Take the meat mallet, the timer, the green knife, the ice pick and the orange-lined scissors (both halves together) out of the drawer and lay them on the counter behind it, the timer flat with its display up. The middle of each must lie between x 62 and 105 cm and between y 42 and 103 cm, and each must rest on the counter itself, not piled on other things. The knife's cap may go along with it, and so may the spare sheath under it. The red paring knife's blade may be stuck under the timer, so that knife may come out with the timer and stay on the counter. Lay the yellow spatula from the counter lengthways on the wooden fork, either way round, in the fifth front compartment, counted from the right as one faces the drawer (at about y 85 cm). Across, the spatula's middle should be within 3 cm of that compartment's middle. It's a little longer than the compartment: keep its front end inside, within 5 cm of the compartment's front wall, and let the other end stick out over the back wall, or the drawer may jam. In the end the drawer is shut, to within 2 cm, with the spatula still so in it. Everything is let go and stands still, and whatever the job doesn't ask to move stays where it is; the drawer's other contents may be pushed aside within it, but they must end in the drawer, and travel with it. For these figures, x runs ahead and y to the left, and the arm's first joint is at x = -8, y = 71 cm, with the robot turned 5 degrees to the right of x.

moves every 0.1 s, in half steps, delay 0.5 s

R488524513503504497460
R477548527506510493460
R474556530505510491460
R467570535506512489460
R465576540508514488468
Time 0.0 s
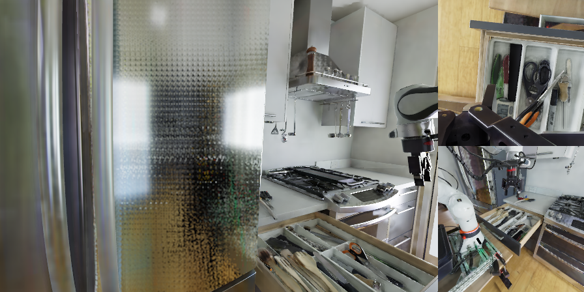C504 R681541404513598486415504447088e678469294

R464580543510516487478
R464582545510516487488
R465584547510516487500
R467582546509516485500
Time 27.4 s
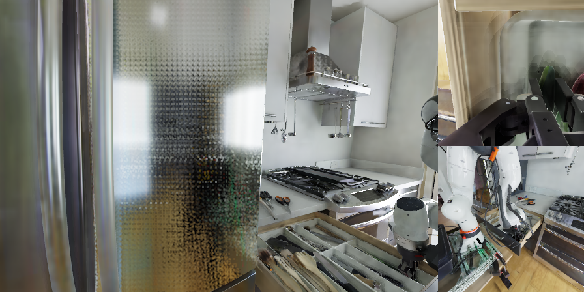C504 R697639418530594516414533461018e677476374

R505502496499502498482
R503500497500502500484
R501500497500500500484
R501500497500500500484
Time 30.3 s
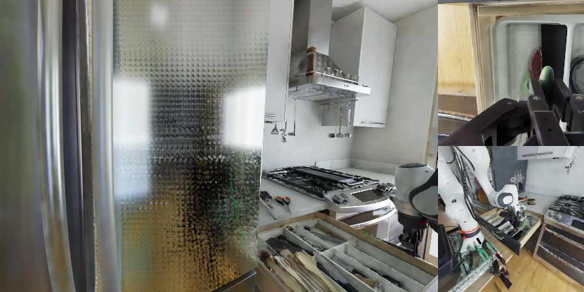C504 R687609411519598506410520460016e670461329

hold
R502504499
R502504499
R503504501
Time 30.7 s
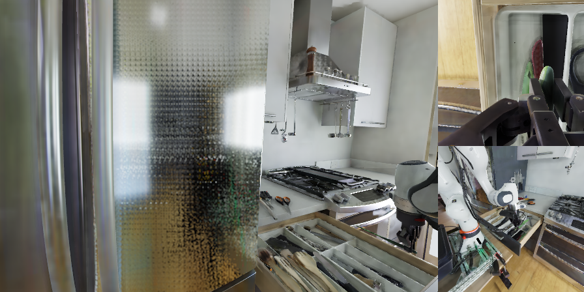C504 R687606413519598509411521460016e670461327

R503504501
R503502503
R503502503
R503504503
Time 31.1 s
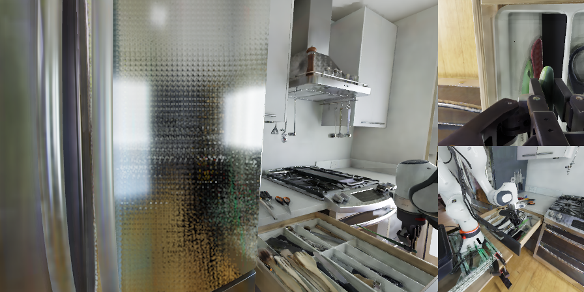C504 R686605413519598509411521460016e670461325

R503504503
R497484534499500503490
R487466564499500507490
R482452587498498510490
R476448599496498510490
R475452597496496510490
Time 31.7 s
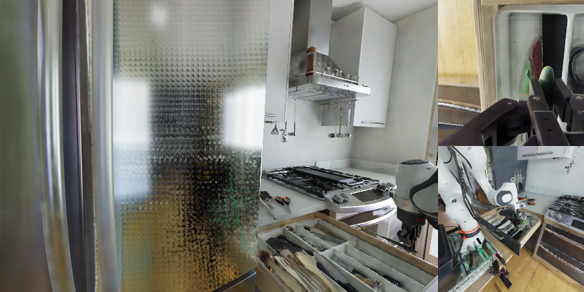C504 R686605413519598509411521459016e670461325

R472458596495496509490
R472462596493496509490
R471466597493496509490
R468470600494496511490
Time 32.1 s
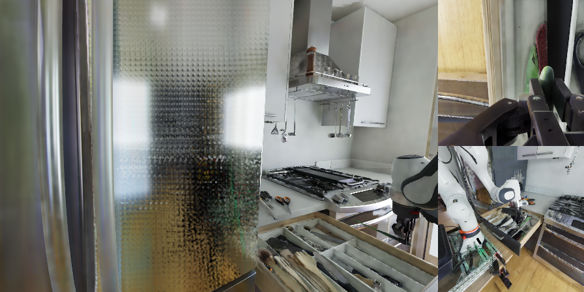C504 R686600420517598510411519460016e670461326

R467474602494496511490
R465478603494496511490
R463482604495496509490
R461488605494498507490
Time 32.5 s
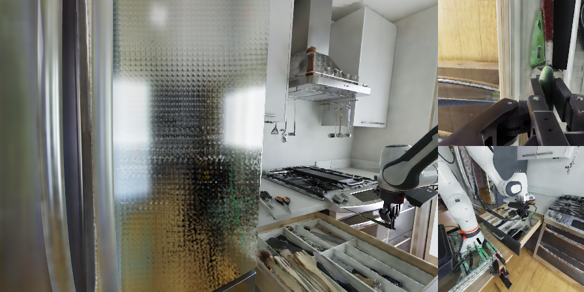C504 R683592433513599510410516458016e670461330

R457492606495498504490
R454496608495498504490
R450502609
R448504610495498504490
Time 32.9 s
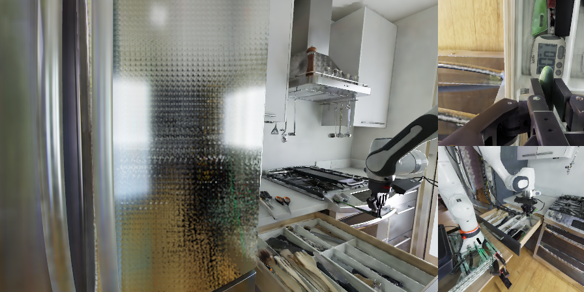C504 R679587446509599509410512457016e669461339

R445510609
R444514610
R442518611
R439520609
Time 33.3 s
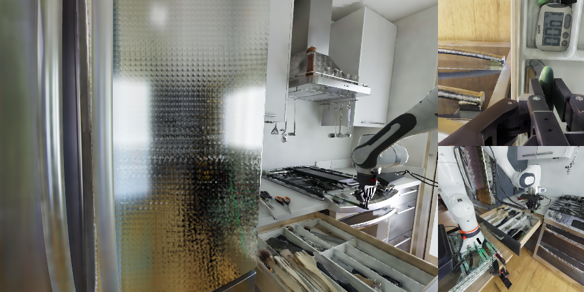C504 R675584459508599509410511457016e666463349

R437522610
R437522610
R437522610
R435522611
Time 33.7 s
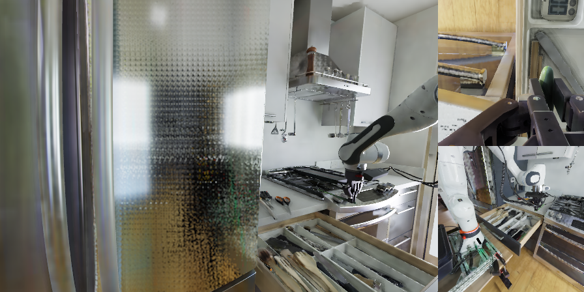C504 R671583473508599508410511457016e662467360

R435524611
R435530609
R436536608
R440540601498502505490
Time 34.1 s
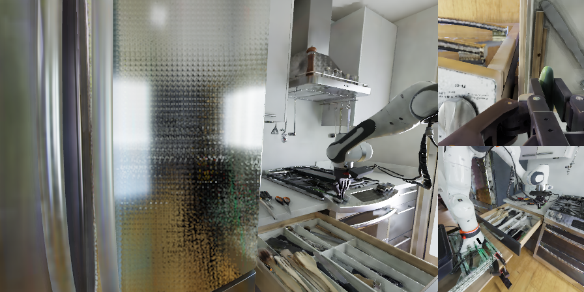C504 R665584488508599508411511456016e658474372

R447552582498502505490
R455558564499502507490
R459560547497502508490
R464550532497502508490
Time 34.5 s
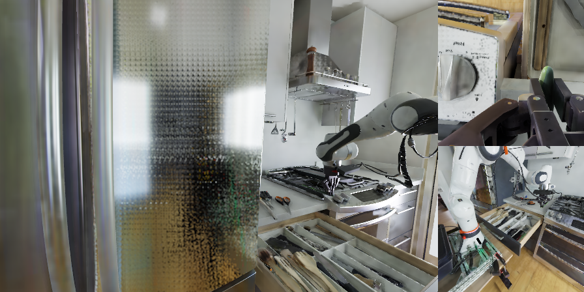C504 R660585500509599508411511455016e656482381

R466542523497502508490
R467538514497502508490
R467536509497502508490
R466536506498502510490
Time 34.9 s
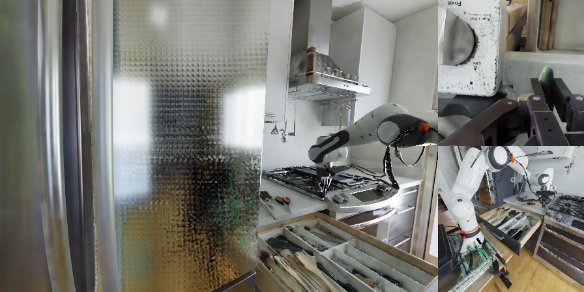C504 R656590511510599508411512455016e654491389

R466536506499502509490
R466536507499502509490
R466536507499502509490
R467530509501502508490
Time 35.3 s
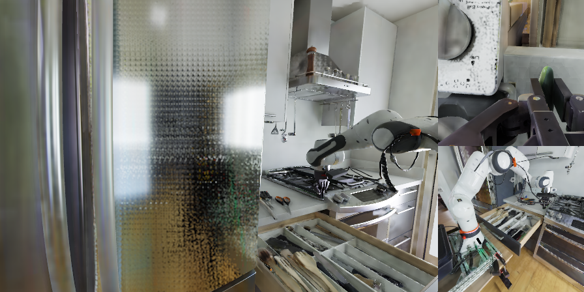C504 R656594513510599507411512455016e653495393

R468526511501502508490
R468520511501502508490
R469518513503502507490
R468518511501502508490
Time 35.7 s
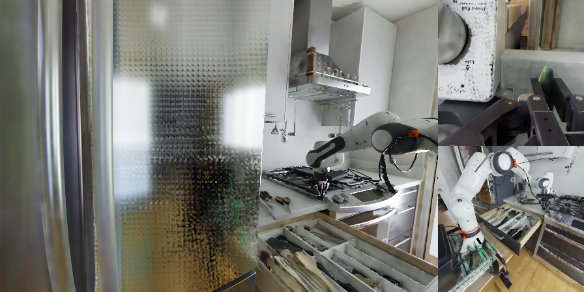C504 R656597513510599506411511455016e653496394

R470520510501502508490
R474518511503502507490
R484514509
R492508506
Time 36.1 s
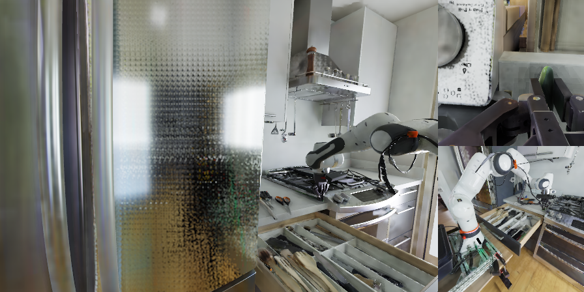C504 R656598513510599506411511455016e653497394

hold
hold
hold
hold
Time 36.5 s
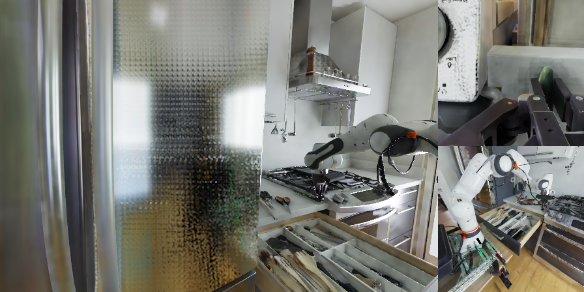C504 R652600514507600507411509456016e653498395

R501500497500500500514
R501500497500500500511
R501500497500500500511
hold
hold
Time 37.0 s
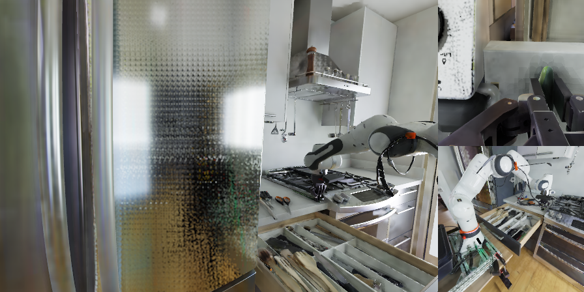C504 R652600514506600507410509456016e653499395

hold
hold
hold
hold
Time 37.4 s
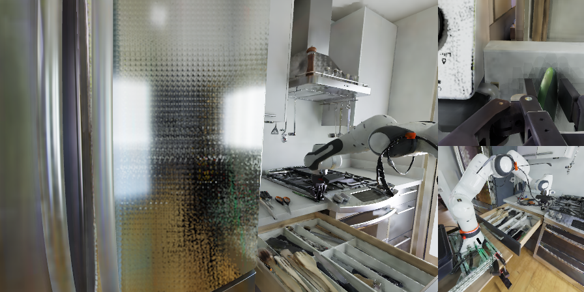C504 R652600514506600507410509456026e653498395

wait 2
R500460496
R500422494
R509410468499498498474
R519410440498498494474
R527430419495498493478
R538460398494496490488
R542482387495496489500
R544496382497496488500
R537498405498496490500
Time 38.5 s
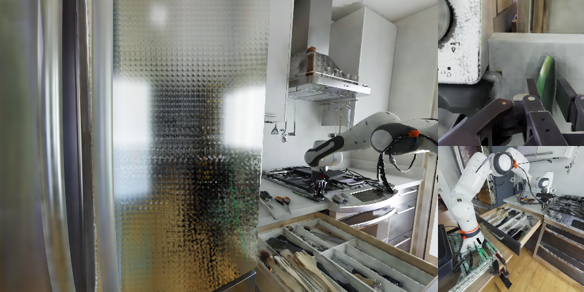C504 R651594515505599510410509457018e653495393

R537498405500496489500
R538496404502496488500
R544496397502496488500
R535492416501498491500
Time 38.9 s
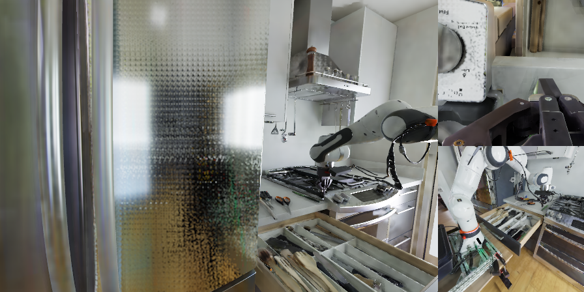C504 R655588505507599508411510456001e655486385

R536490414501498491500
R537490411502498490500
R542494403504498488500
R534492421502498490500
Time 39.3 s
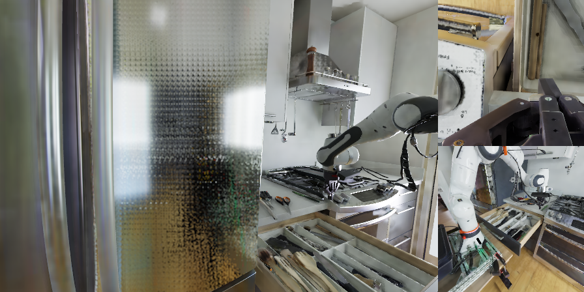C504 R660590493510599508412512455001e656479378

R533494417503498492500
R534494415503498492500
R542498407504498490500
R534496425503498492500
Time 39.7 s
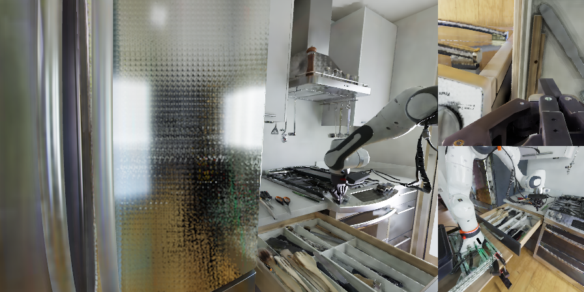C504 R665592481513599508412515454001e658473370

R531498422503498492500
R532500420503496492500
R537504411504496490500
R530500431503498492500
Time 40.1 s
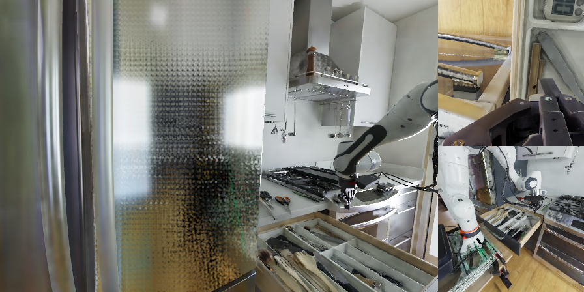C504 R668593471516598508413517454001e660469363

R529504428
R530508427
R536514418501498497500
R531508438
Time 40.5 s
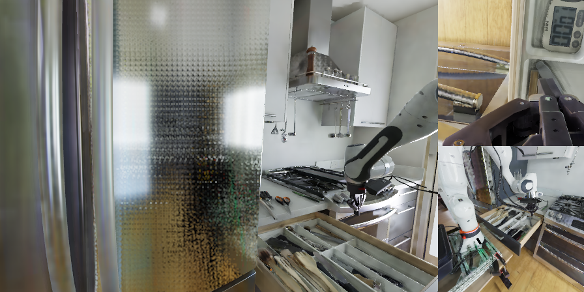C504 R673596460519598508414520453001e662466357

R531512438500500500500
R532518437
R536526429499500498500
R531518444
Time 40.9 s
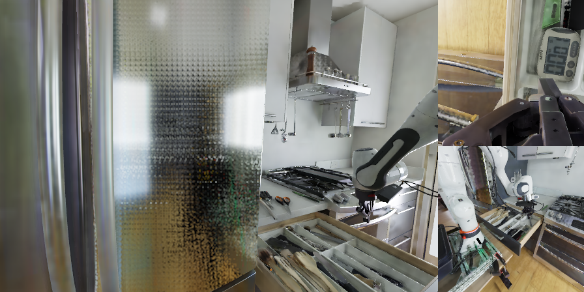C504 R676600448521598508415522452001e665464351

R529522445500500500500
R529528445500500500500
R532536437498500501500
R530526451
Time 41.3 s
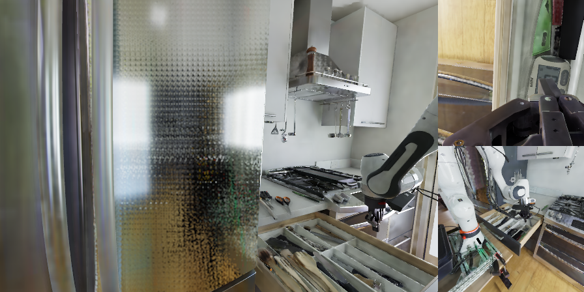C504 R679604439520598507415521452001e666463348

R528534454
R531542455499500498500
R533552450497500499500
R536570457
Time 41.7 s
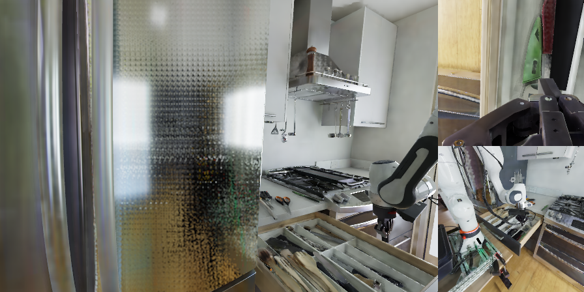C504 R681611428519598505415519451001e668463347

R537578470
R535566486
R536564498
R534558510
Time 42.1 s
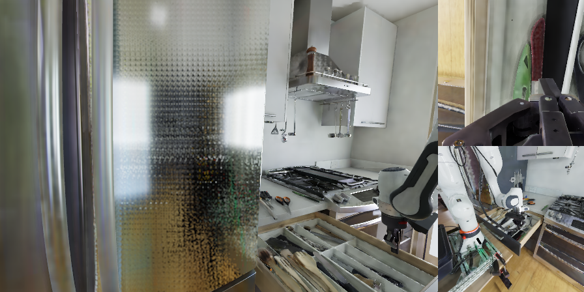C504 R683617421518598504415518451001e668463348

R535550518
R534542520500498494500
R533536521500498494500
R529530523500498494500
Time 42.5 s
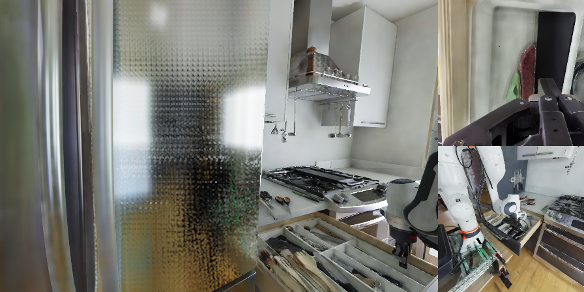C504 R685626414517599503414516451001e668466356

R527526523501498493500
R526522522501498493500
R525524518500498494500
R521524515500498494500
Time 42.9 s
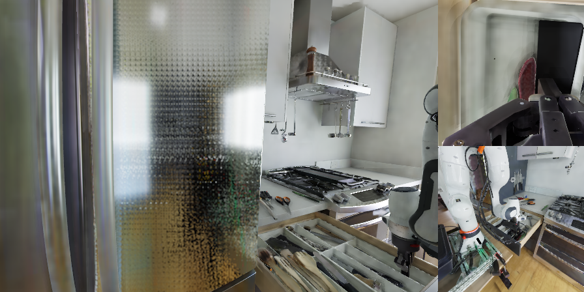C504 R686633413516599502414515452001e667470366

R520524511498498494500
R516520508498496494500
R514516507498496494500
R513512505498496494500
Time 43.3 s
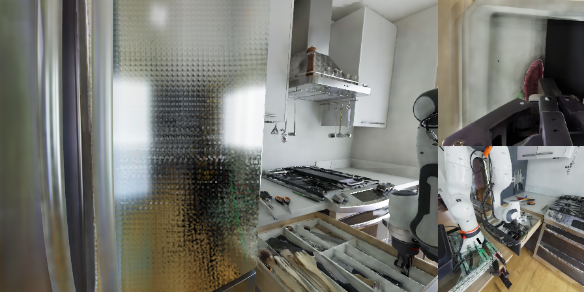C504 R688637414517599503414516452001e666473371

R510510504498496494500
R510510504
R510510504
R510510504
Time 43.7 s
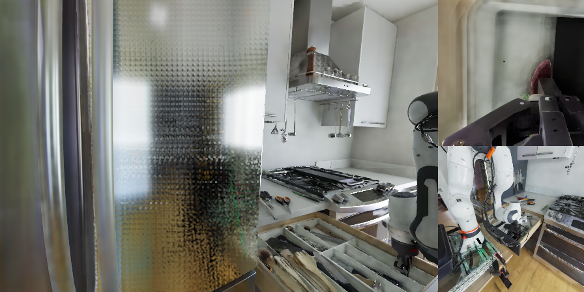C504 R689638415517599503414516452001e665475373

R510510504
R510510504
R510510502
R510510502
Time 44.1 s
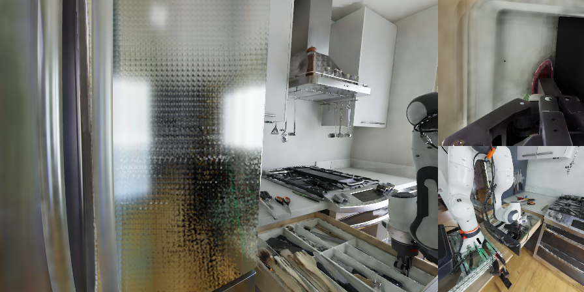C504 R689639415518598503414517451001e665475374

R510510502
R510510502
R508510503
R503510503
R511510506
R516510508
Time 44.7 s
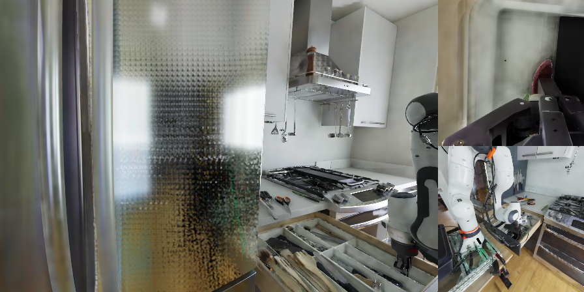C504 R689639416518598503414517451001e664475374

R524510512
R530510516
R537510517
R543510519
R537510515
R531510511
R525510507
R522510506
R518488506
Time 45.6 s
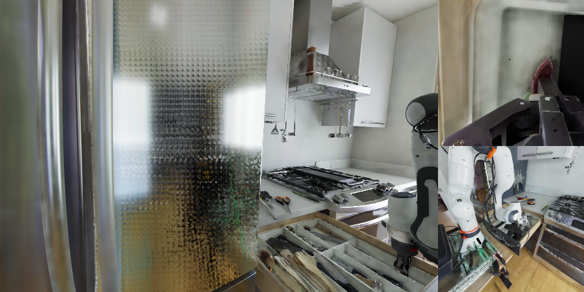C504 R691638417518598504414517452001e665475374

R515466505
R512462504
R512458504
R508460503
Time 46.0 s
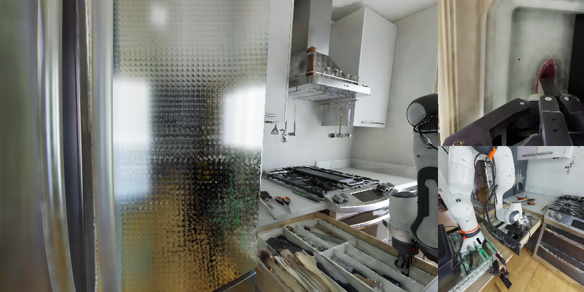C504 R692639418518598504414518452001e666476375

R504464498499496498500
R502470495
R506472493497496499522
R507474495497498499522
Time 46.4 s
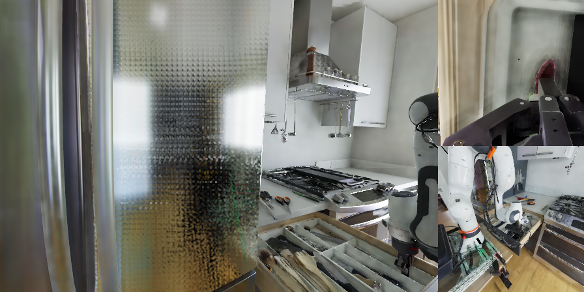C504 R691638418518598503414517451001e667475373

R508474499499498498518
R510474498499498498508
R513474499
R511474500
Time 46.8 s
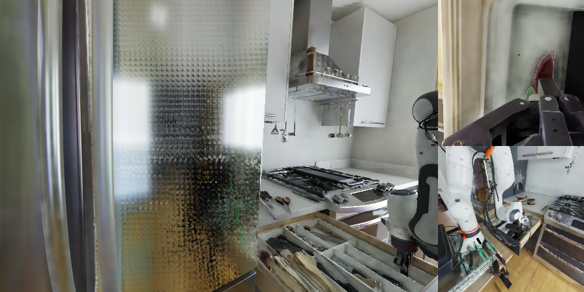C504 R691637418518598503415517451002e667474372

R507478501
R503486501
R498494501
hold
